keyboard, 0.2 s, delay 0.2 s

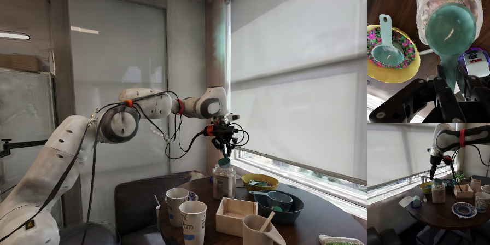R 216 227 912, 22 96 19, -84 9 54, 22. Camera 423, 0 7 100, 100 1 0

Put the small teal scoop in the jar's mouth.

> f1 x22
